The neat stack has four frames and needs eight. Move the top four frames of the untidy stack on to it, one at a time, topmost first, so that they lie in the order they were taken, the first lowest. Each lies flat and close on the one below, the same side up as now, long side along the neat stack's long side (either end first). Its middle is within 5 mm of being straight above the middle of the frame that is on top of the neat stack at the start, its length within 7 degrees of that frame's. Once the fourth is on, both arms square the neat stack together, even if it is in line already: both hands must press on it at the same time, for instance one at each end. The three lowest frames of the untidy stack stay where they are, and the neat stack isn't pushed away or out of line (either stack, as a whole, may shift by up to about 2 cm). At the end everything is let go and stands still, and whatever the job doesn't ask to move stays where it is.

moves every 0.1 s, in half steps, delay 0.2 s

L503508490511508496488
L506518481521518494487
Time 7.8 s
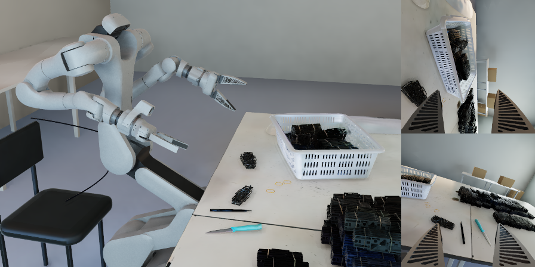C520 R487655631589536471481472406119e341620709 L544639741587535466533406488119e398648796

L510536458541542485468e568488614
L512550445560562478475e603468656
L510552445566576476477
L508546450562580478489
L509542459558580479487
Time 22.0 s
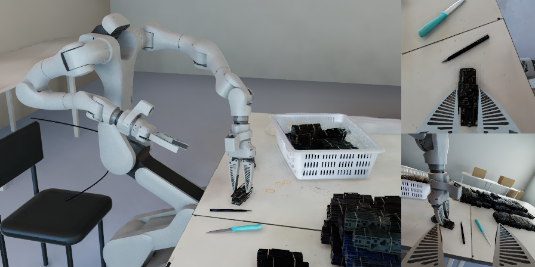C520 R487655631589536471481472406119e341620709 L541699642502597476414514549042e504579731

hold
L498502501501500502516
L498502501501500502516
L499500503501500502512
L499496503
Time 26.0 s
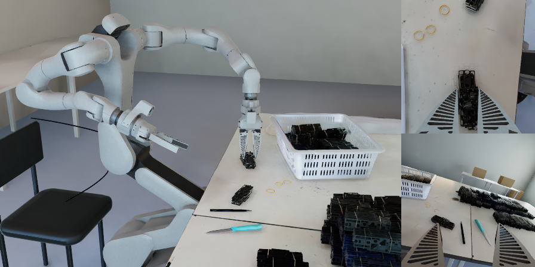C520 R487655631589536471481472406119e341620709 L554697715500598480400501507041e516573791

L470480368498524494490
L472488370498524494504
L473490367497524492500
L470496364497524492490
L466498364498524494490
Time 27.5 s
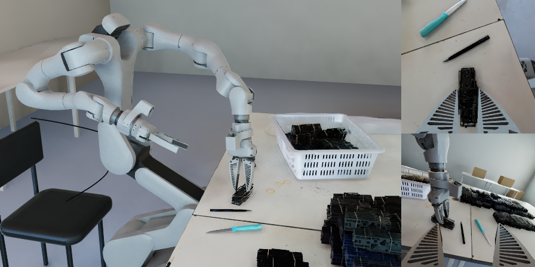C520 R487655631589536471481472406119e341620709 L541698643502597476414513548041e504579731

L497502499500502500504
L497502499500502500517
L497502499502502499517
L500500500502502499512
L499496498
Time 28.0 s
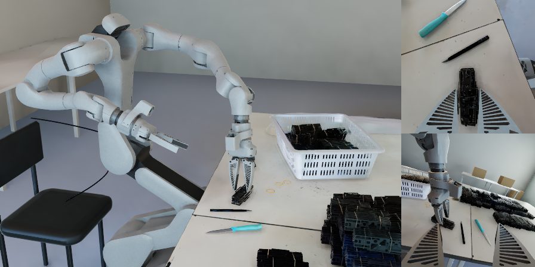C520 R487655631589536471481472406119e341620709 L541698643502597476414513549050e504579731

L503488514500498500500
L506478530500494500500
L520474574501482502500
L528476613501472504500
L536482636502468506500
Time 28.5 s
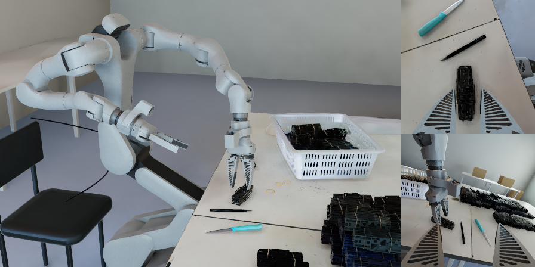C520 R487655631589536471481472406119e341620709 L540696646501597477413513547056e507577736

L537490638502468506500
L536496636502468506500
L532500635503468508500
L529506639503468508500
L529508639502468506500
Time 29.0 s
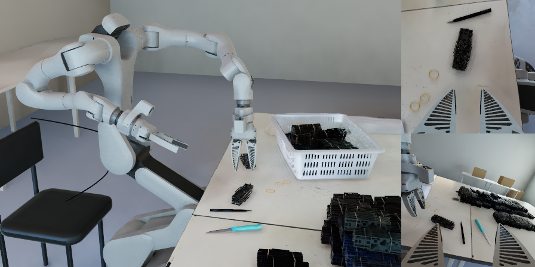C520 R487655631589536471481472406119e341620709 L546692677502597478403508524056e518574765

L527514639502468506500
L527518639503468508500
L522524622503472508500e485498578
L519526601502476506500e485496559
L517520558501486502500
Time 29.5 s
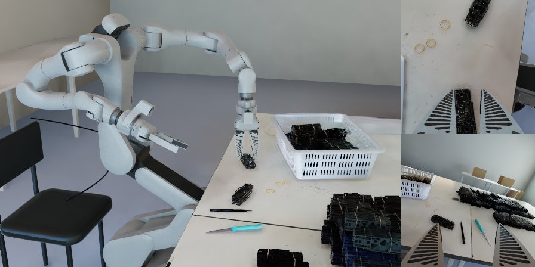C520 R487655631589536471481472406119e341620709 L551696710502598480400502499056e517576790

L513520529500492500500
L503514509
L499508504
hold
hold
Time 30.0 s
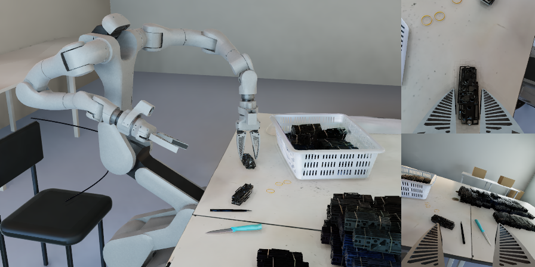C520 R487655631589536471481472406119e341620709 L553700721502598481401500490056e515576797

hold
hold
hold
hold
L501500497
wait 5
L499500498500502500478
L499500498500502500478
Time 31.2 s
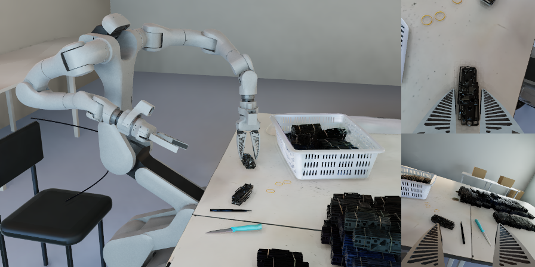C520 R487655631589536471481472406119e341620709 L554700721502598481401500489056e515576797

L502498499500500500490
L503500501500500500493
L503500501500500500493
L500500500500500500493
L498486488499502498490
